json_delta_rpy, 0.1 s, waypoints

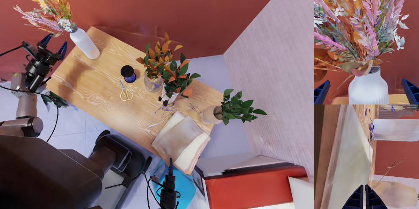R 181 -377 44, 90 39 -22, 20 9 98, 3. L 456 490 257, 99 -5 12, -5 -100 0, 95. Camera 290 -219 850, 18 10 -98, 48 -88 0

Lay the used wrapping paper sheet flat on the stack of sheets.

{"right": {"position": {"x": -2.1, "y": -0.8, "z": -11.7}, "rotation": {"roll": -0.8, "pitch": 1.8, "yaw": -0.4}, "grip": 0.00}, "left": {"position": {"x": 0.1, "y": 0.3, "z": -0.8}, "rotation": {"roll": 0.1, "pitch": 0.1, "yaw": 0.0}, "grip": 0.94}}
